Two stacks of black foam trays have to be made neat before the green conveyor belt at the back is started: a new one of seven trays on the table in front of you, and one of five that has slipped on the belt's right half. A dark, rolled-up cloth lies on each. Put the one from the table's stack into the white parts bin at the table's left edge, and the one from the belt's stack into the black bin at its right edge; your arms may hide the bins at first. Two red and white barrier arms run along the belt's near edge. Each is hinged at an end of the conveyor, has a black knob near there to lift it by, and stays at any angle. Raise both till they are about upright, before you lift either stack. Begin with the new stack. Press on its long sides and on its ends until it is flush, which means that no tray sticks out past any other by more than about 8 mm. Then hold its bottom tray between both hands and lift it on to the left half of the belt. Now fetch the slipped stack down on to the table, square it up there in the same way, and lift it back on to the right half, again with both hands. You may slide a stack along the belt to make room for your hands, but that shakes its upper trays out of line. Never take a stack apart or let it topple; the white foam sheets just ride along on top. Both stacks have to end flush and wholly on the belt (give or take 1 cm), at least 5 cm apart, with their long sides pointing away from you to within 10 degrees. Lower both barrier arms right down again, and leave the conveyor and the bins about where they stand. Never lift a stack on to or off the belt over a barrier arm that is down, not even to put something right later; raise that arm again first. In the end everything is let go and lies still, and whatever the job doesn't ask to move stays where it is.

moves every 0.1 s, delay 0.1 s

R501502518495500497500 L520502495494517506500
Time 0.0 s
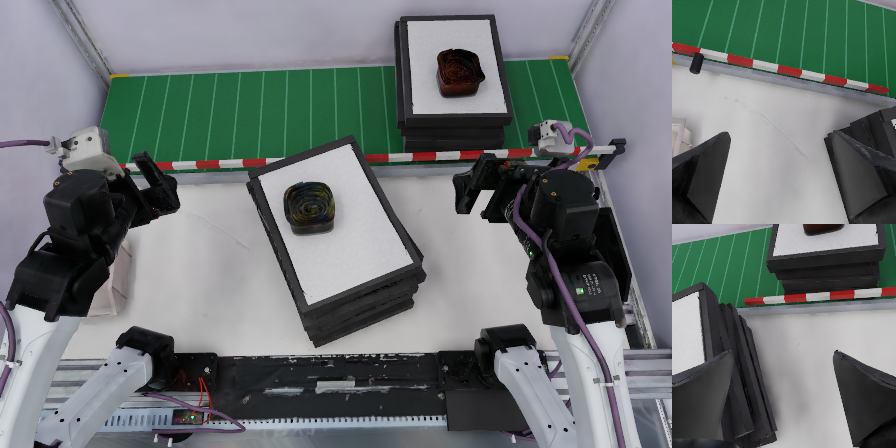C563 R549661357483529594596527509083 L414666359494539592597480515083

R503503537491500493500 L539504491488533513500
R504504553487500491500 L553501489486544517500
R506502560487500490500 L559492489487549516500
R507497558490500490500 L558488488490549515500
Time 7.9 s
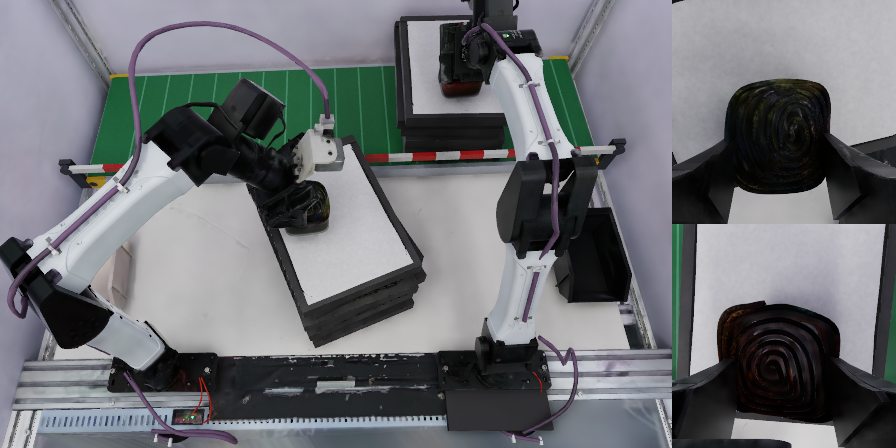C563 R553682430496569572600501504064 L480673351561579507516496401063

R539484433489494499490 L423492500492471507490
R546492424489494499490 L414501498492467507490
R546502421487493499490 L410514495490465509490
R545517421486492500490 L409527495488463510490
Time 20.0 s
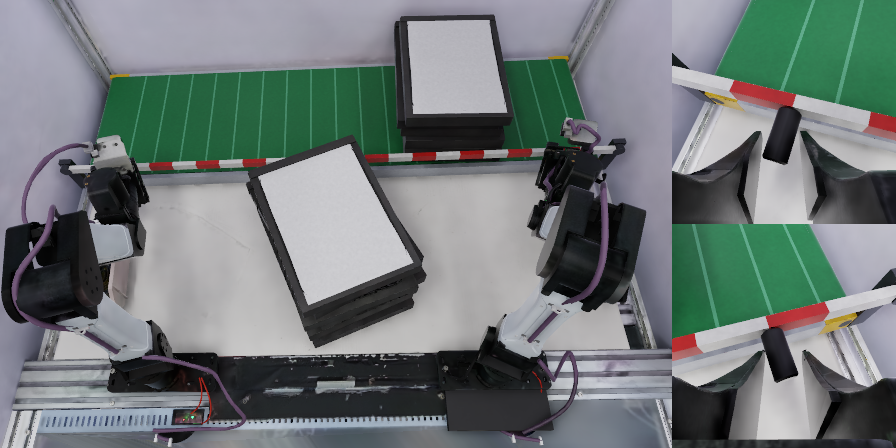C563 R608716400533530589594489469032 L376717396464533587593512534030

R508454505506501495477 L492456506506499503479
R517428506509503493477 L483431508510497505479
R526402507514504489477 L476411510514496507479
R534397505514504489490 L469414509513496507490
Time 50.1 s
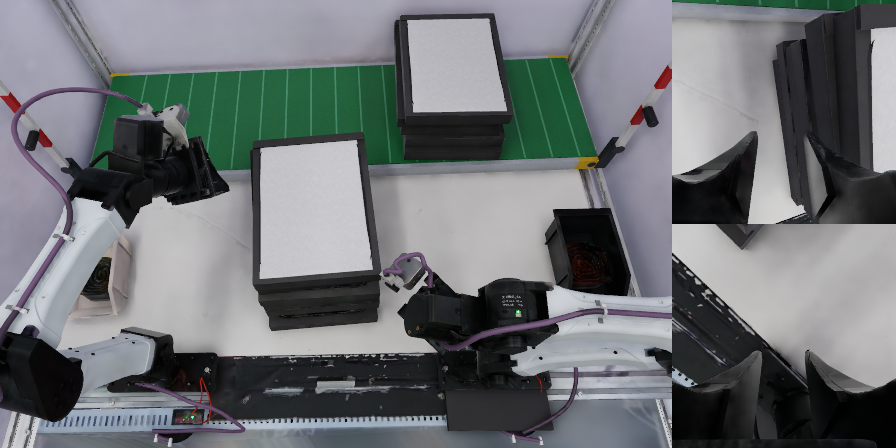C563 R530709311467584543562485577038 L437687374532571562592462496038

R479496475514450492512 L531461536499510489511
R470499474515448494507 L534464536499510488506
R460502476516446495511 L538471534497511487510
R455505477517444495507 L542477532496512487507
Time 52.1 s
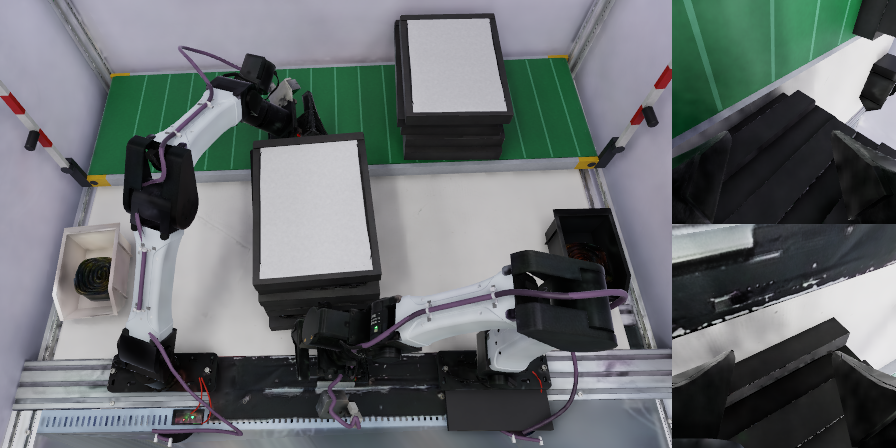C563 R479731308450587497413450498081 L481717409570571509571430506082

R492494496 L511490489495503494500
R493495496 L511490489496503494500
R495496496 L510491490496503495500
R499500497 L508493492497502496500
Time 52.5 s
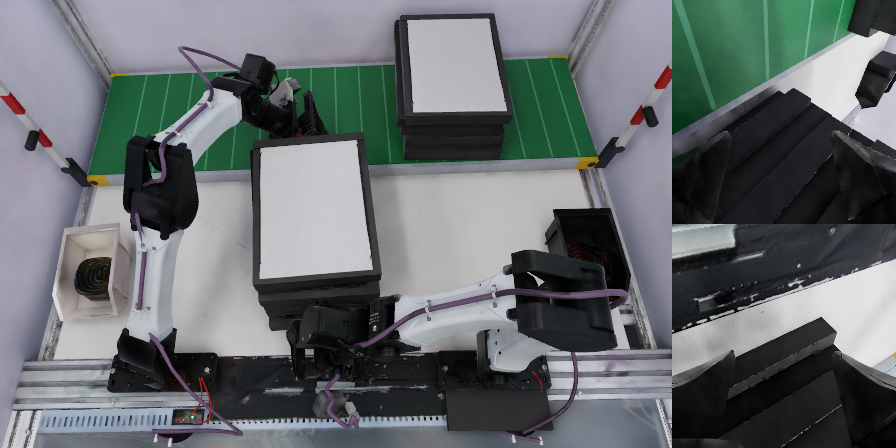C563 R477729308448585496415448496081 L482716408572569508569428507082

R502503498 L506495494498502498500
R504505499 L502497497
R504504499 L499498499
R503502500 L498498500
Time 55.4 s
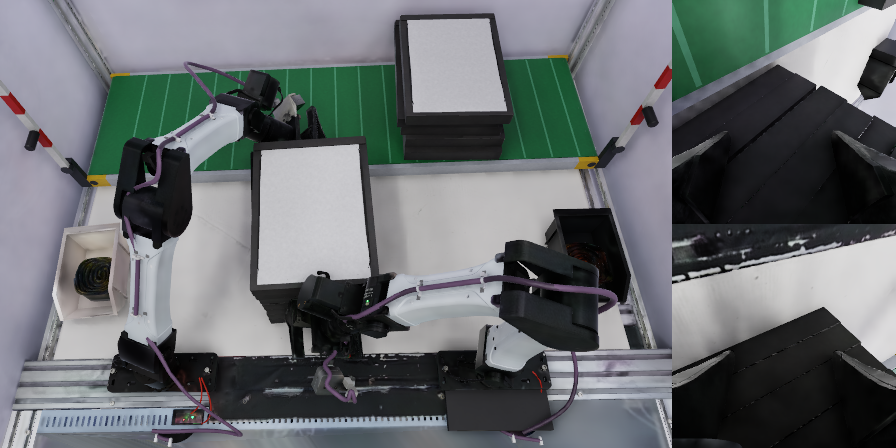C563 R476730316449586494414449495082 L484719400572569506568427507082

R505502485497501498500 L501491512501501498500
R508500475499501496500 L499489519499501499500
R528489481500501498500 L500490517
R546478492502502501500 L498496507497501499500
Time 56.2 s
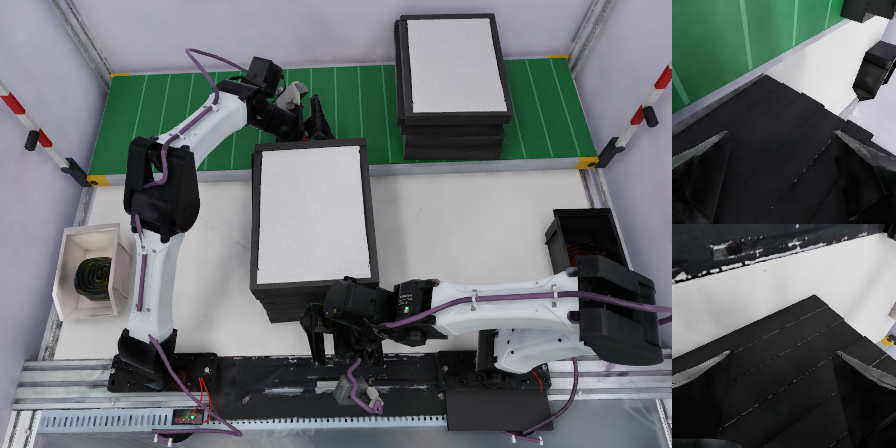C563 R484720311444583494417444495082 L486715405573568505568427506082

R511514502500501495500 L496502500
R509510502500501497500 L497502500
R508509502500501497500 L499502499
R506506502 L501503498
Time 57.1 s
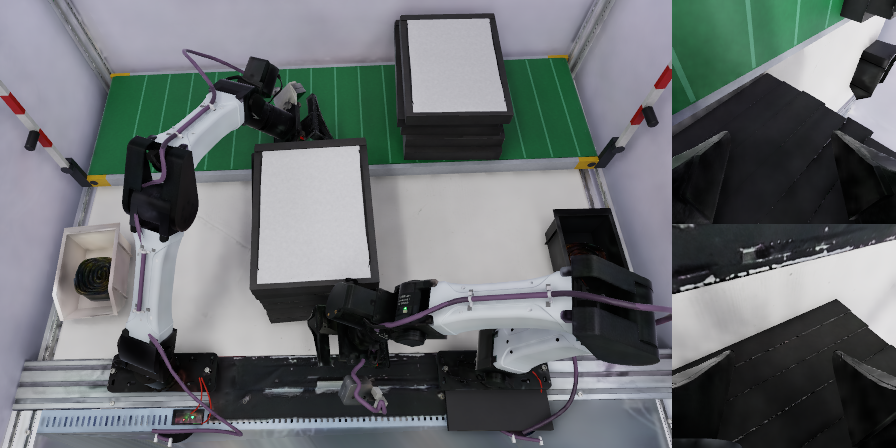C563 R487724312449586494414448496082 L484715405574567505567426507082

L500501499
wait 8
R498495492502502499500 L497492509502498499500
R496489484503504498500 L495483520505496497500
R487481481503502499500 L494480520506496498500
R476472484502499501500 L494477519506496498500
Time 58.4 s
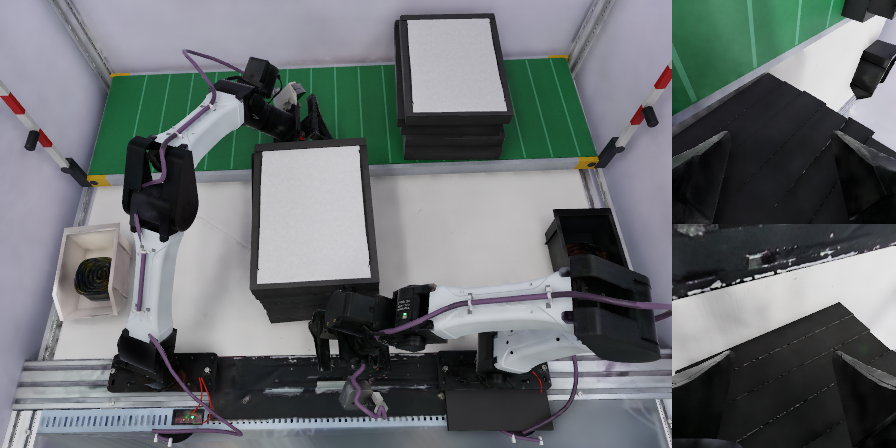C563 R488724309451587496413451494082 L484715405574567505567426507082

R467467501500500502500 L500480506504499500500
R465469512498499502500 L505484492503501502500
R475476518 L507483486503501501500
R485482521498499502500 L506480484505500500500
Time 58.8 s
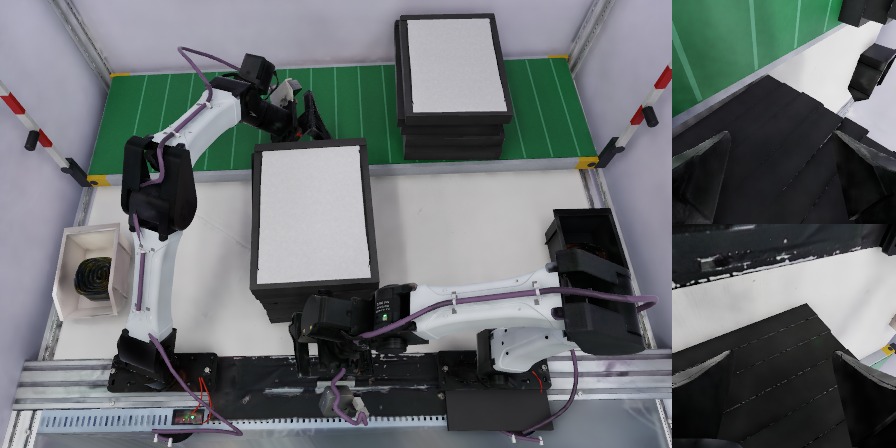C563 R479717309451587497413451494082 L483715406574568505567426508082

R493486517499498502500 L506475482506500500500
R494486514498497502500 L505468487509499499500
R492485513499498503500 L505465491508499498500
R490484512500499504500 L504469487504499498500
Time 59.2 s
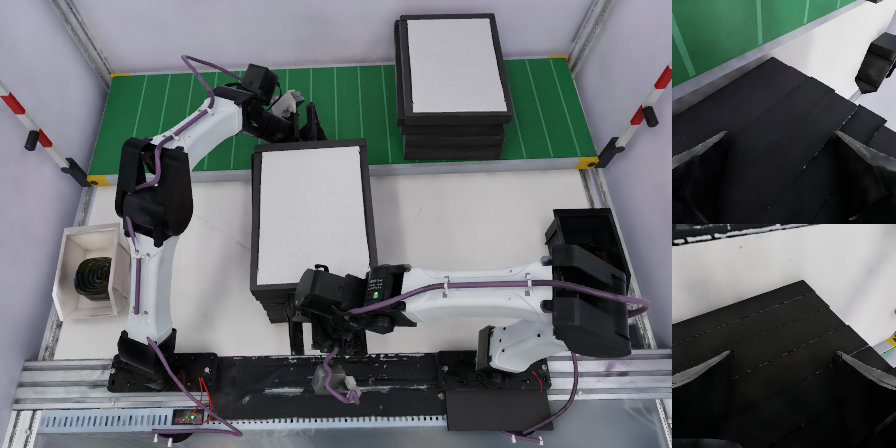C563 R478715316451587497413451495082 L483716399572569504569428508082

R489480520506503506500 L509470476497502497500
R487475531512508508500 L512470462490506496500
R486470540515511509500 L515469454486508495500
R485466547518513511500 L519468446483510494500
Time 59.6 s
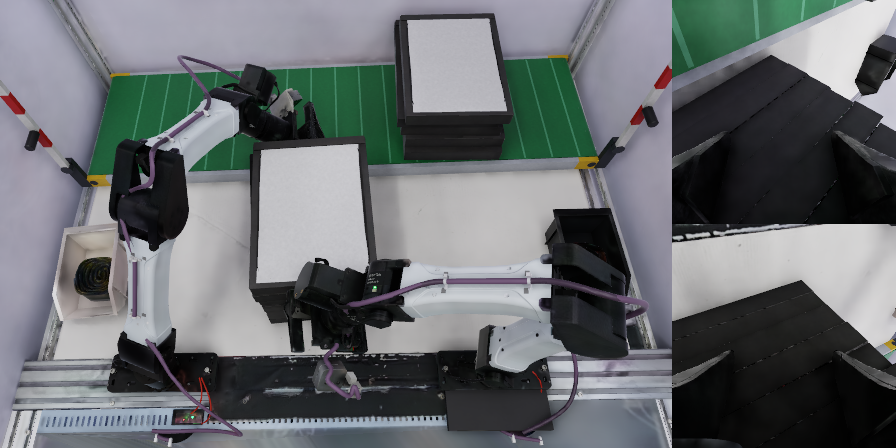C563 R478715316452587495413451494082 L483715399572569506569428507082

R486467545517513510500 L519468448485510494500
R486468543516512510500 L519468451486509494500
R487470540514511509500 L519469454487509495500
R488472538513511509500 L519470457489509495500
R490480518505507506500 L514472483499504496500
R492488498498502504500 L509474508509500497500
R493492488499502504500 L507478517507500497500
R494497478500501503500 L505483524504500498500
R517496482500501504500 L505483522504500498500
R541496490500501504500 L503491514502500499500
R538492501500503505500 L500494502
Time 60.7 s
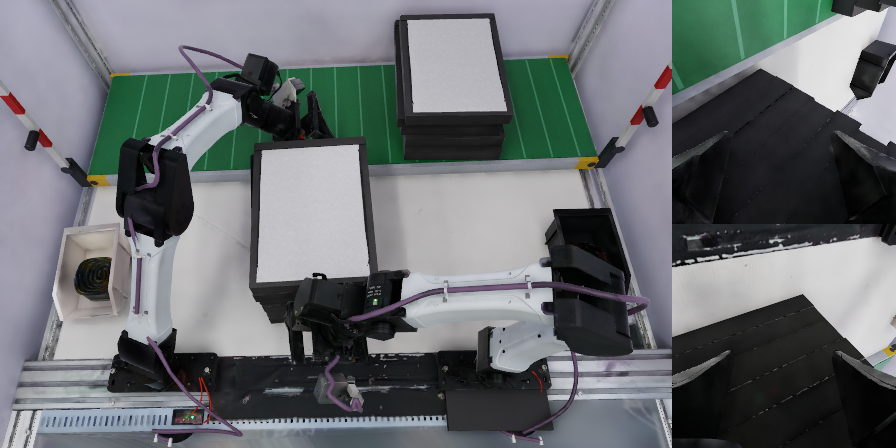C563 R478716311453588495412452493082 L484712404573568508568427504082

R520486503500502505500 L500491502
R502491500500500503500 L501490504
L502489506503500498500
R499498499 L502489506503500498500
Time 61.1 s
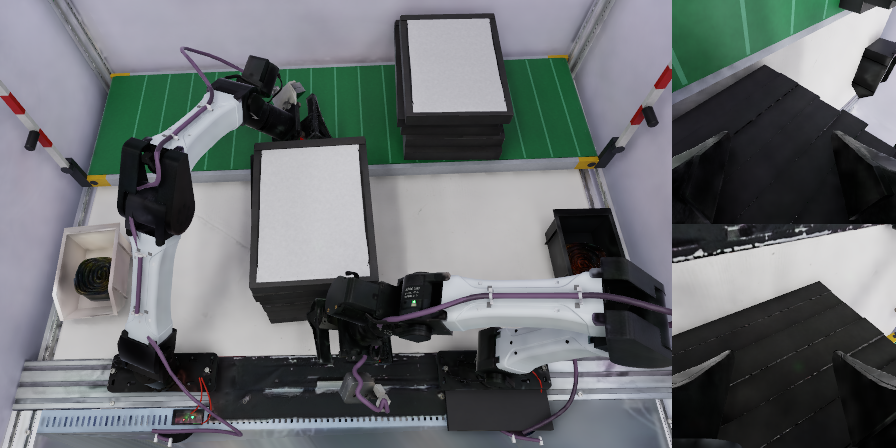C563 R488714312449586497414449495082 L484713403572569506569428506082

R498498499 L502489506503500498500
R498498499 L502489506503500498500
R498498499 L502491505
R498498499 L501494503
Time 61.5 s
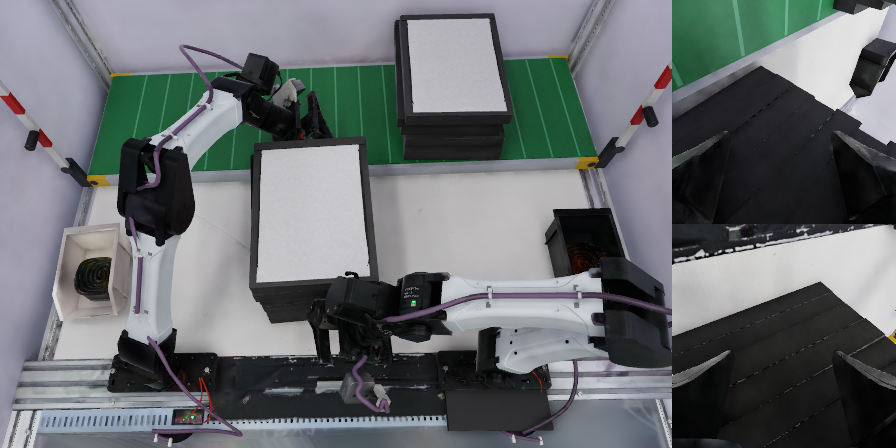C563 R488714312449586497414449495082 L485711403573568506568427505082

R498498499 L500498502
R498498499 L499499501
R498498499 L499499501
R498498499
R498498500
R498498500
R499498500
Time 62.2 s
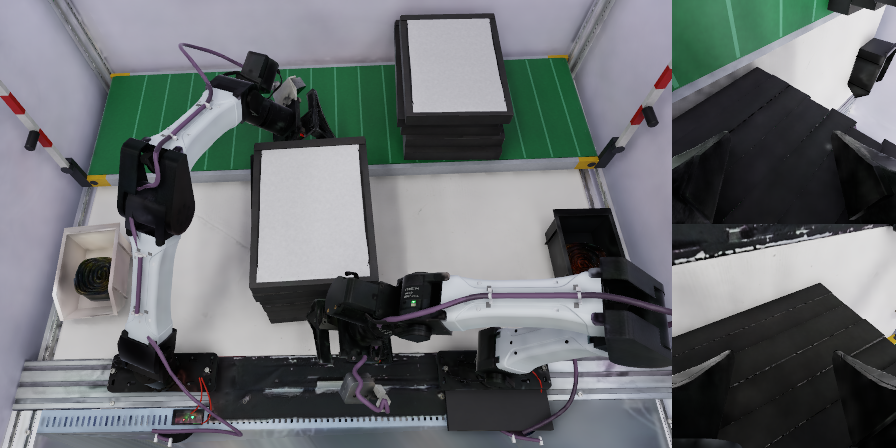C563 R488714311449586496414449495082 L485711404573568507568426505082

R499497501
R499497501
R516498494495517499494 L483481511514501507493
R533500488489533498494 L468463521528502515493
R547498483485544499487 L455441522538501521488
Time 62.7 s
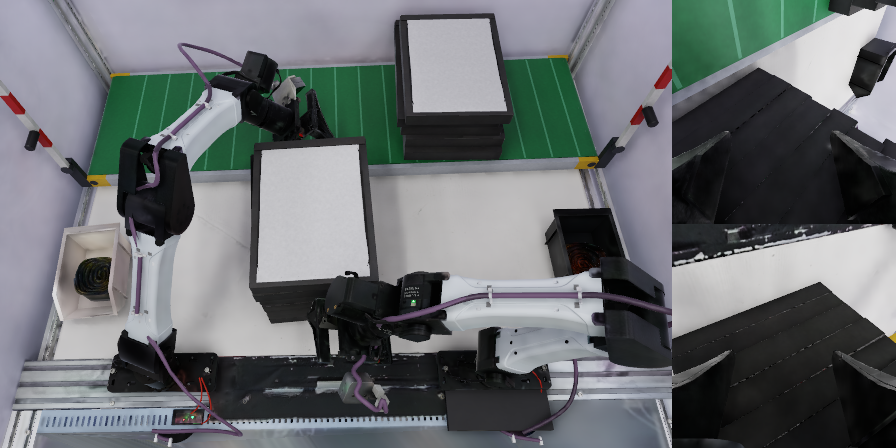C563 R488714312449586496414449497081 L484711404573568507568426504081

R555498481483548500491 L447420517544499525492
R560503488481551499486 L446413499542497528487
R561507493479553499491 L445420484539495530491
R559509500479555499486 L446445465529490532486
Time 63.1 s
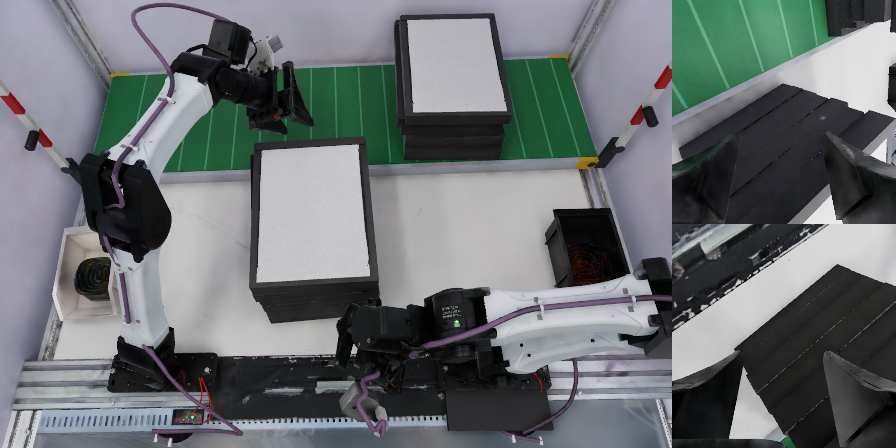C563 R500708303445583501424449539064 L471687409559571537580446476064

R556509504480555500491 L448468453521487532491
R551509510482556500486 L455486445514485529487
R546509515483556500491 L457493443511484526492
R540508521485556500488 L456501446508483522488
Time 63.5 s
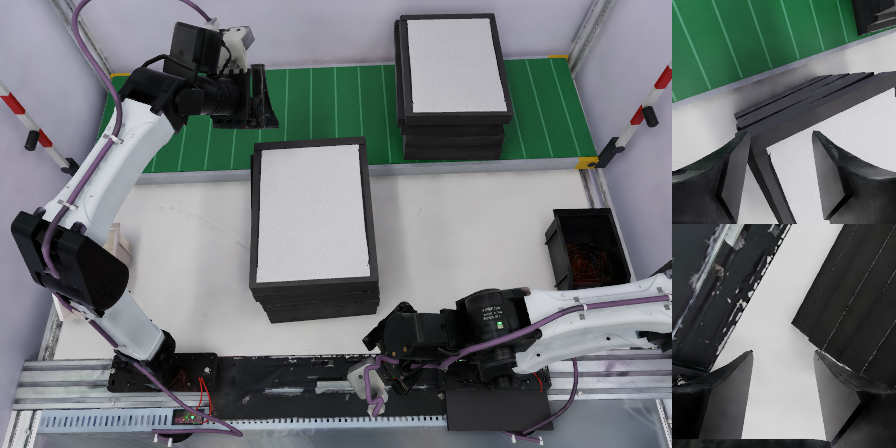C563 R511707302444583509449458575051 L459672396541571557591470472051

R535506525487555500493 L457505449505482518493
R529502530488556501494 L458515452502483515495
R524497531489555503500 L460522454499483514500
R518494534490554508500 L462530455496485513500
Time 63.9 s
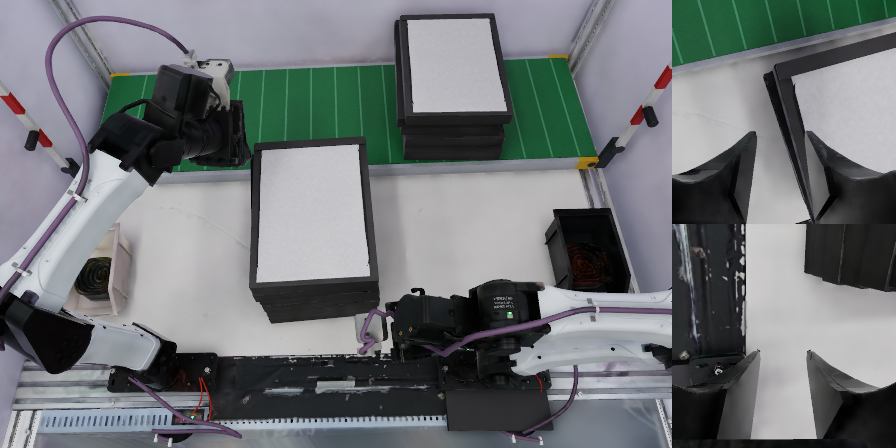C563 R521708308453586522493472596039 L449670379523572566597487480039

R514495535491553509500 L464534456495487512500
R508497538492552514500 L468540457496489509500
R500497540493551519500 L473545457497490507500
R487497546497549526500 L485549460500492502500
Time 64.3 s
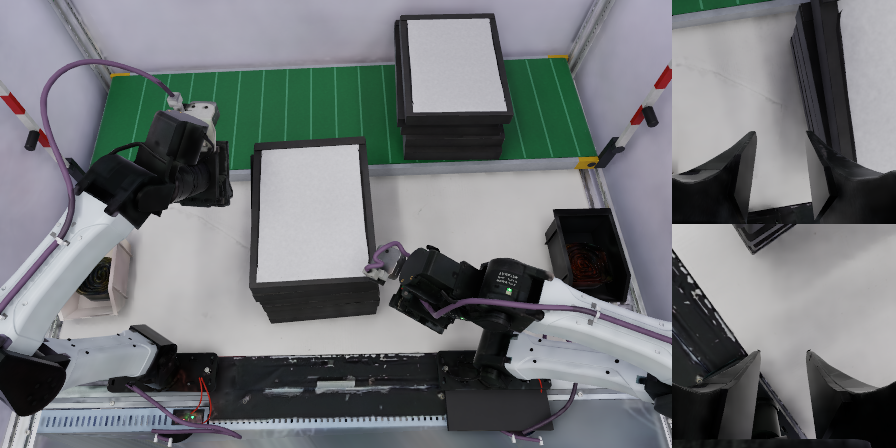C563 R528706321465586538553484583038 L440680363511576564599495489039

R477498552501547532500 L496550466504493497500
R469504554505543536500 L511552473508494489500
R465510553506540537500 L523552479512494482500
R464520543507533535500 L531555478513496478500
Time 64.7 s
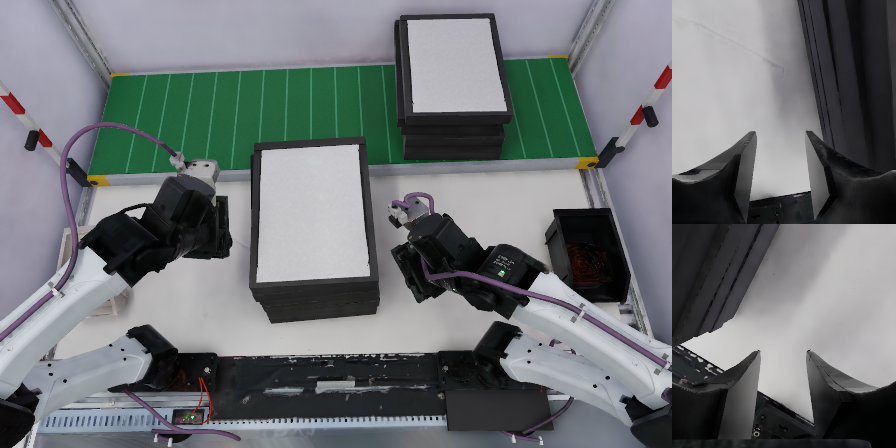C563 R525707335466578553586504551038 L439698348514577562599492488039

R464524537508529533500 L534558477512498476500
R475521521506521520500 L526539484508496484500
R484513508504514508500 L516520493505494493500
R485498502504507504500 L513498503505492498500
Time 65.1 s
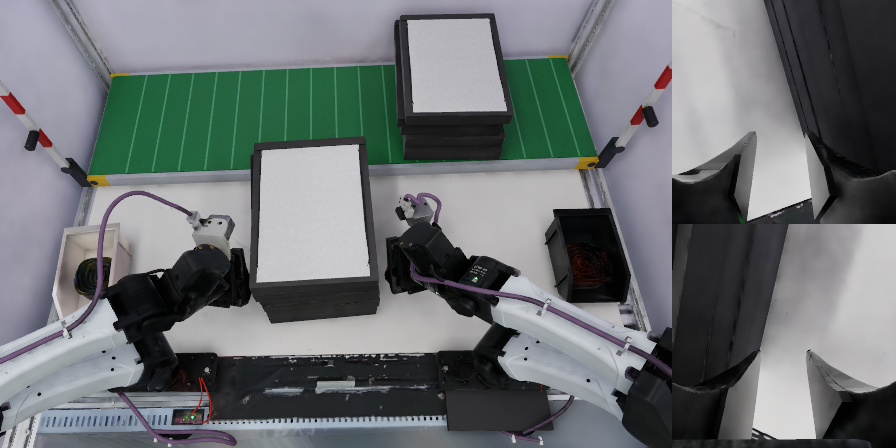C563 R518718341464572560593522529038 L447716336531571564595476481039

R488496499504505501500 L509499503503493502500
R489493502504505502500 L509495504504494501500
R487490503505504503500 L512489505505496498500
R479483505505501509500 L519483506505498492500
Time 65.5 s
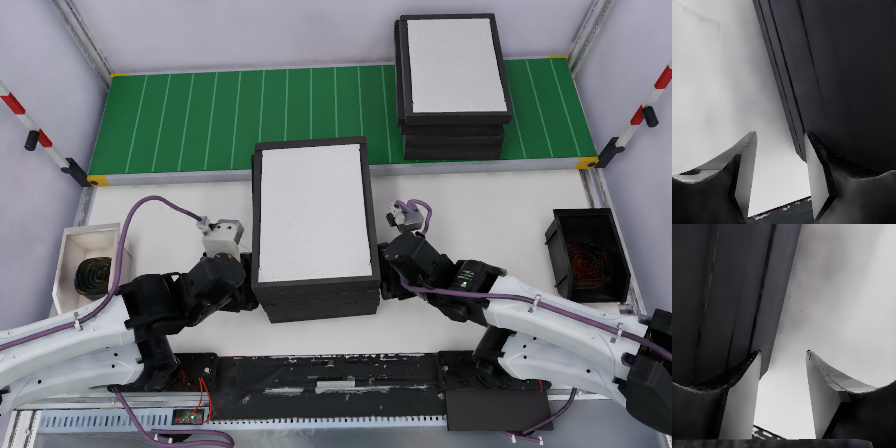C563 R514719339465572560593521528038 L450718335528571564596477483038

R469475504505497515500 L530474506505501485500
R463469504506494519500 L536468507506503481500
R458463505506493522500 L542463508507503478500
R460465505507493521500 L538467507506504481500
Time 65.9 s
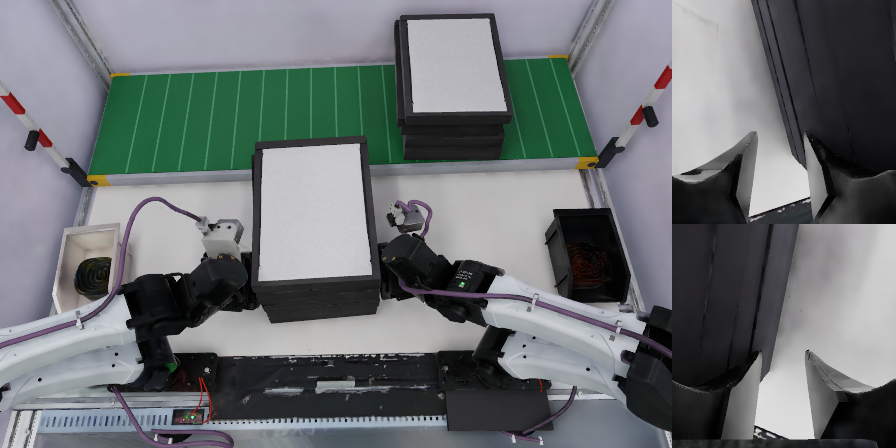C563 R514719339467572561594522526036 L451717335528571565596476485037

R462467505506494519500 L535470506506503483500
R466470505506494517500 L531472506506503486500
R469472504506494515500 L527475505505503488500
R485483504505496507500 L509487503504502497500
R501494504505498499500 L492498502503502506500
R509497510505499500500 L484500507504500505500
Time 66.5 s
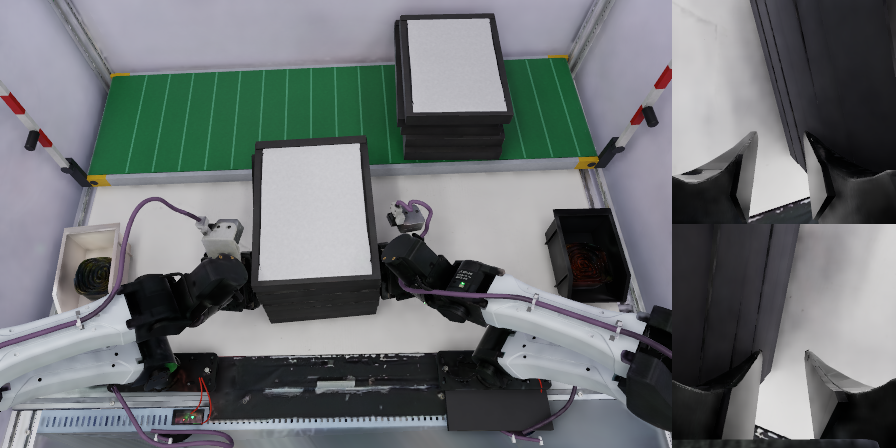C563 R514719338466572561594522526036 L451717335529571565596475485037

R517499517505501501500 L476503513504498503500
R515500515504501502500 L480502512504498501500
R509503509503500501500 L484507507502498503500
R502505501502498500500 L493510501501501505500
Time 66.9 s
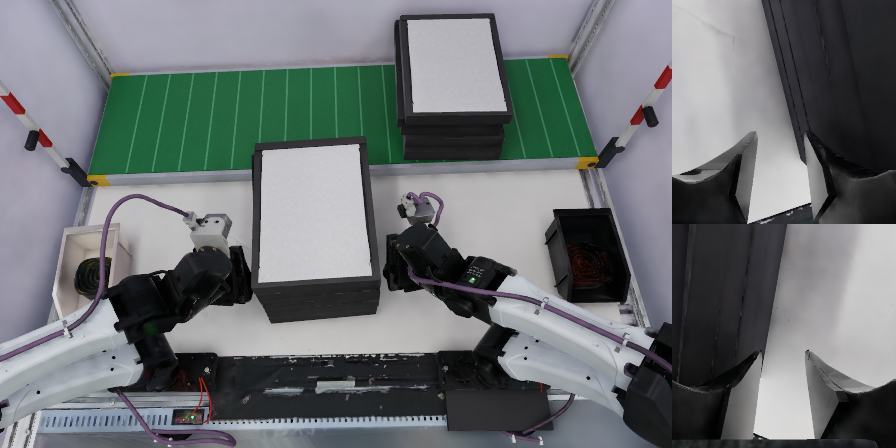C563 R518717342466570563594523524036 L447715338529569567595474486038

R499505500 L495511500500500505500
R500505501 L495510500500500505500
R501505502 L495509501501499504500
R501504502 L495508501501499504500
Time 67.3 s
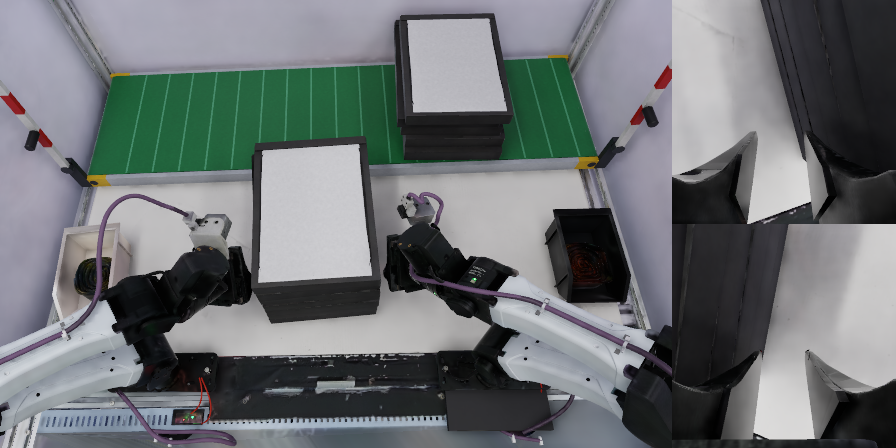C563 R518718342465570562594524526036 L447715338530569566595474484038

R500501502 L496505502501499503500
R500498503 L498500504502498501500
R500498502 L499498504
R501499502 L500498502
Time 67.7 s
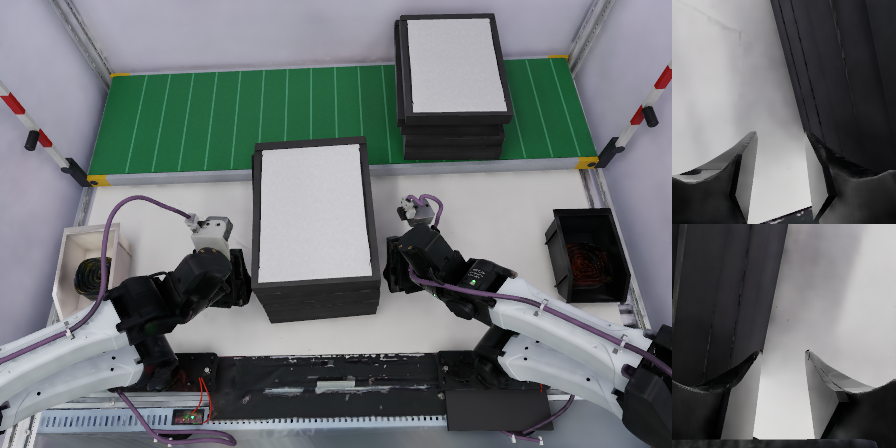C563 R518719342465570562593524527036 L446718337527570566596477484038

R502500501 L500499501
R502501500
R502501500
hold
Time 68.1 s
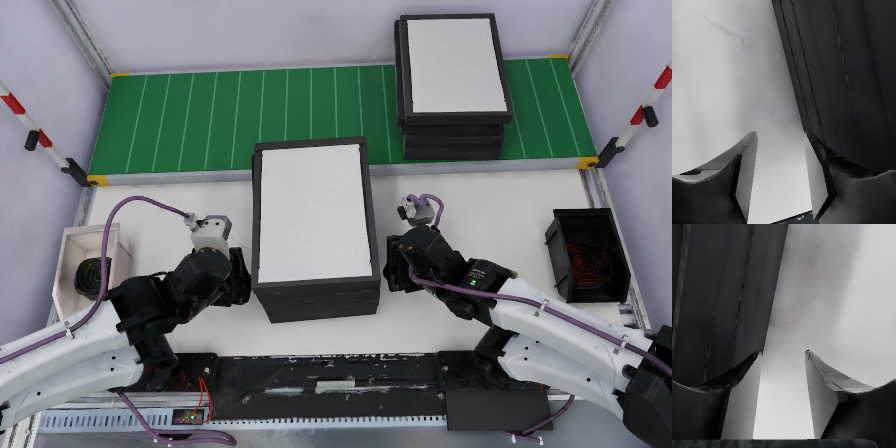C563 R518719343465569563594523526036 L445717338526569568596478485038

hold
hold
R490490532509496503500 L509489533509505496500
R480479565518493506500 L519477566518510493500
R481479587519494506500 L513477589521509495500
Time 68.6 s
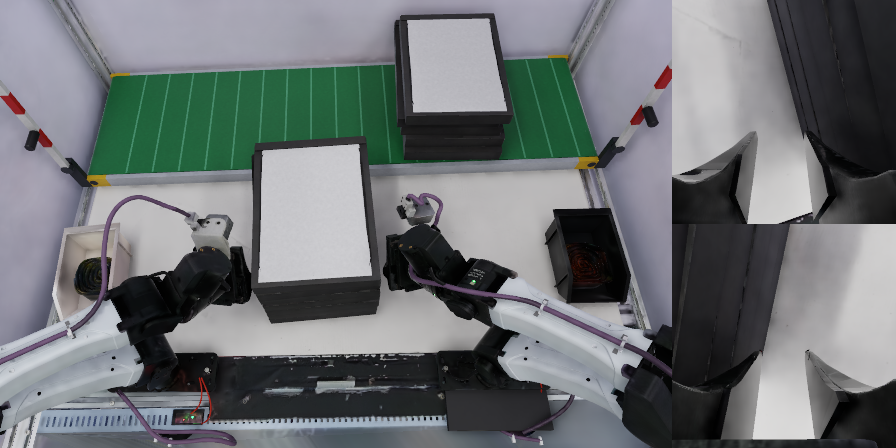C563 R518718346465567566593523527036 L446717342527567569596477484038

R481482593518494505500 L510479594521509497500
R479475593519493506500 L509479590520509498500
R478468594521494508500 L508474591521508497500
R481472593519495507500 L508467594521506496500
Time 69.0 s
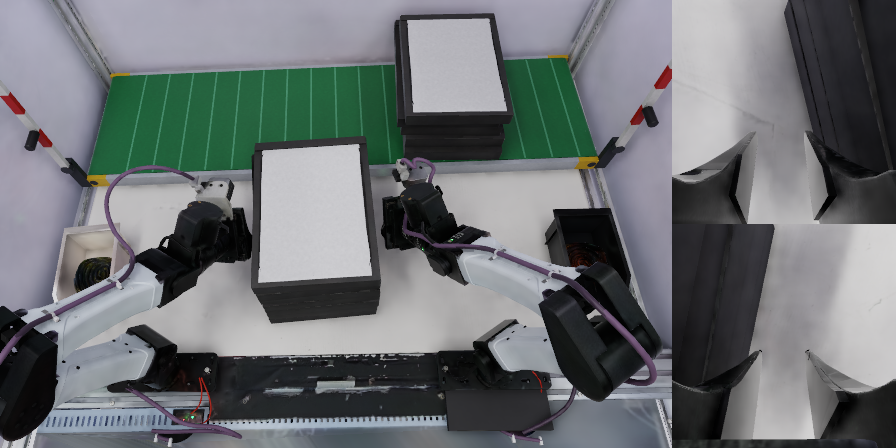C563 R517722370467563571594518528036 L442722365523564574597482485038

R486480590516497505500 L505468596520504497500
R484484563510498504500 L509473570514503498500
R480485537505498503500 L514478543509502498500
R477483516503497504500 L520477522506504497500
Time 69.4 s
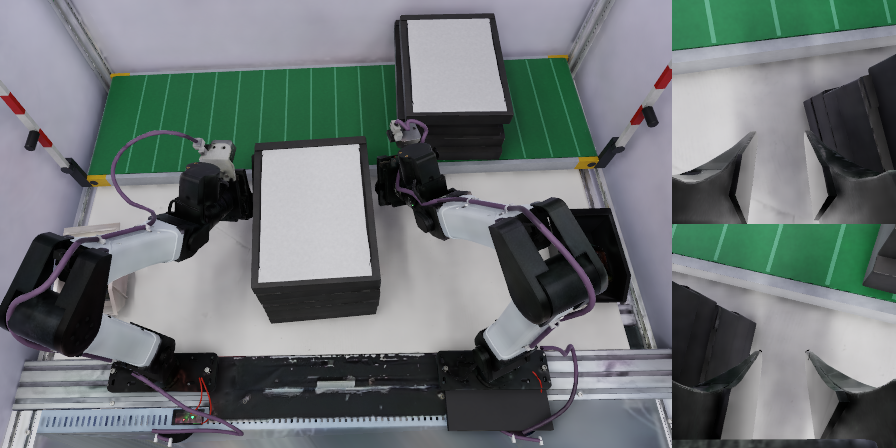C563 R516721393468555577595516528036 L441721387522557579598484485038

R476485508502496504500 L521478515504505497500
R472488502500492506500 L528477511504508494500
R468488497500489508500 L533477507504511491500
R464485495500487510500 L535477503504513490500
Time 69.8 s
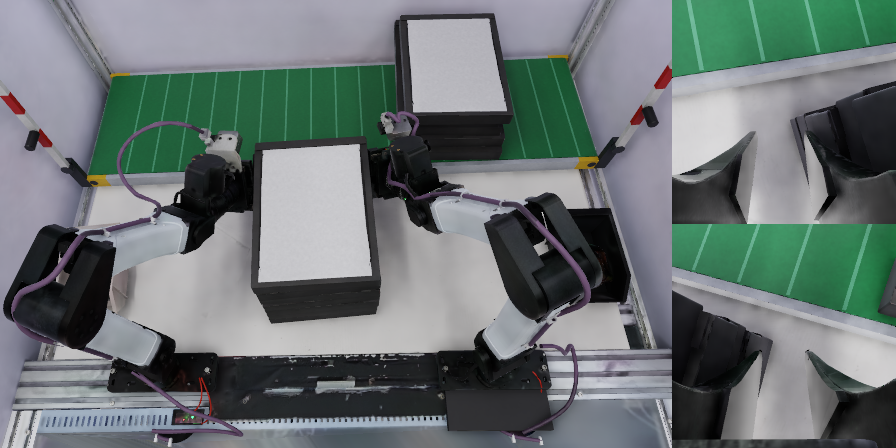C563 R510717395464552577593517532036 L445718390524555580597483482038

R460483493501485511500 L540474502505516489500
R463485494500487510500 L538475503505515490500
R465486495501488509500 L536476503505514491500
R468487496501489508500 L534477503505513492500
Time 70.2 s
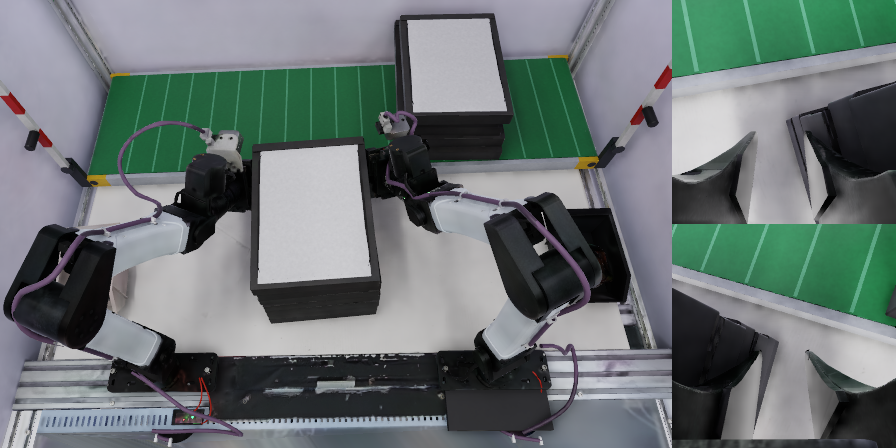C563 R509717395463552577593518533036 L446718390525554580597482482038

R470488497500490507500 L532478504504512493500
R487494502500496503500 L516485506503506497500
R503500506499502498500 L500492508502501501500
R511500505501502500500 L492491506503501500500
R518499504502501501500 L485491504505502499500
R514506506504500503500 L489498506507502498500
R508512508506500504500 L493505508509501497500
